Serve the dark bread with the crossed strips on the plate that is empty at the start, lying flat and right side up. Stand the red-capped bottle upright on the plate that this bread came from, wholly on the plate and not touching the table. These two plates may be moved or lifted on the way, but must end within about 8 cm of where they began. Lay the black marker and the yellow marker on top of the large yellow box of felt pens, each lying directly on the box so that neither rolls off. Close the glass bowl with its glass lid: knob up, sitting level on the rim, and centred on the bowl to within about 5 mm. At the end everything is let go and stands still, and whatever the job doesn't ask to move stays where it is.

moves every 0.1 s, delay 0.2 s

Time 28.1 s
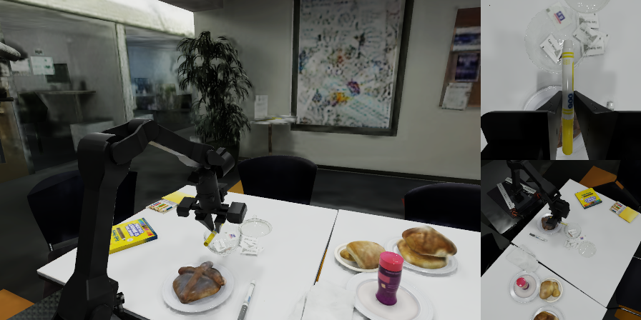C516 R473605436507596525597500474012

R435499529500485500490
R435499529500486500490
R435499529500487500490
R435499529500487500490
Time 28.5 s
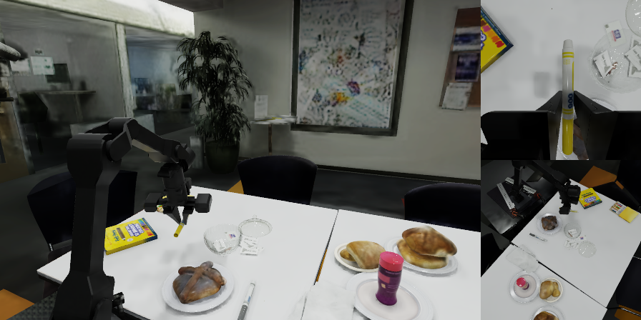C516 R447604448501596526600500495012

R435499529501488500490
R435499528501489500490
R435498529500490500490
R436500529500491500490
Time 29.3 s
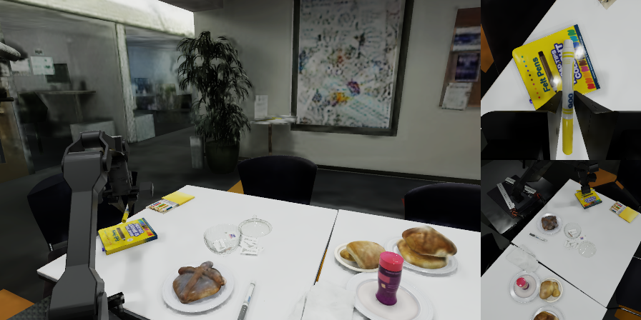C516 R398607473494596527597500523011

R483523510
R492512505
R497504502
hold
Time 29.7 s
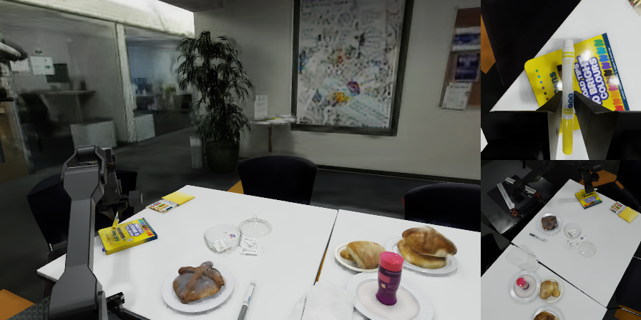C516 R390617478494596527597500523011

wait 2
R501509501
R501519501499499501490
R502523500
R501522499
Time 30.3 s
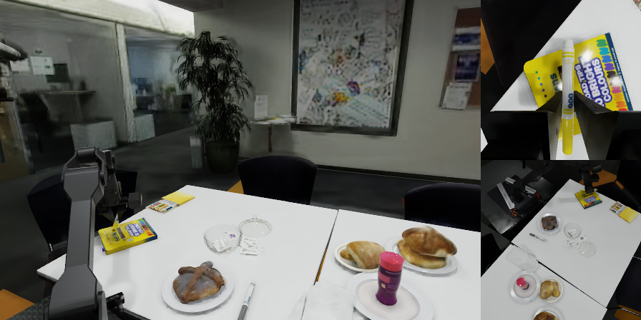C516 R391620478494596527597500523011

R500515500
R499511500
R500505499500500500515
R501503499500500500515
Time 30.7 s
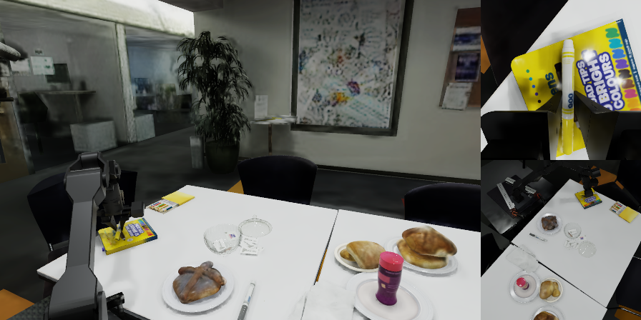C516 R391626478493596526597501523011

R500502500500500500514
hold
hold
hold
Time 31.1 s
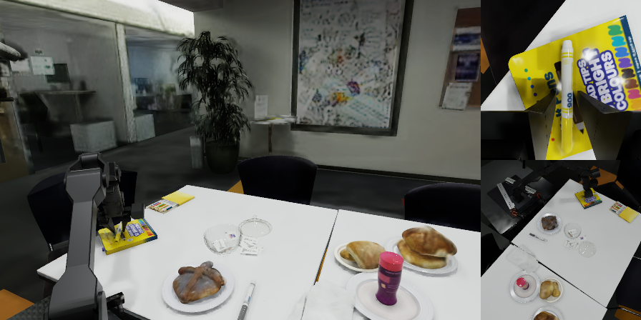C516 R391627478493596526597501523026

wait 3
R500487500
R500475498
R511459491500499500518
R521450483500498499518
R538461472499498499509
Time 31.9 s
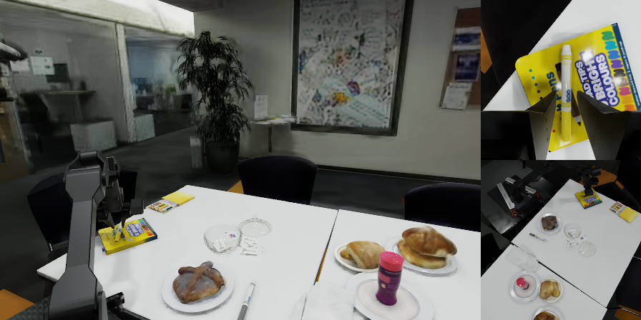C516 R392618476493596526597500523035

R549475463
R557493458
R558499458499500499500
R558502457499502499500
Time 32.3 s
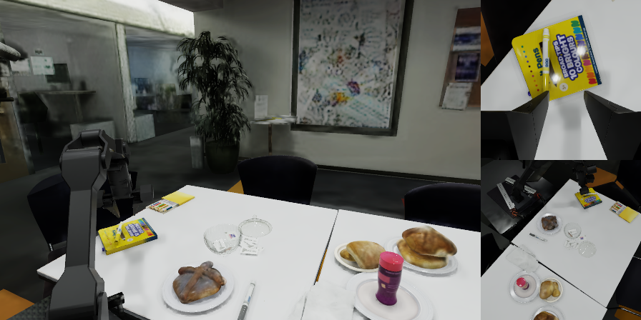C516 R410606463493597525597500525044

R558502456499503500500
R559502457500505500500
R558502457500506500500
R558501457500508500500
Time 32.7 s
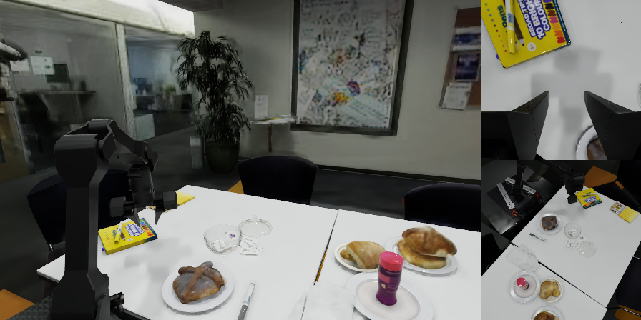C516 R433606444494597524598501521044

R558501457500509500500
R559501457500510500500
R559501457500512500500
R558500457500514500500
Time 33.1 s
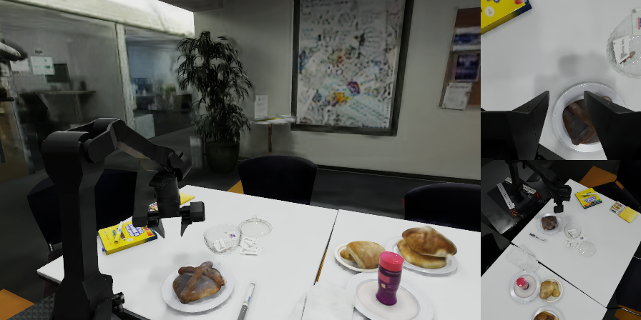C516 R455606427497597525600501509044

R558500456500514500500
R558501456500514500500
R558502456500515499500
R554508460501514499500
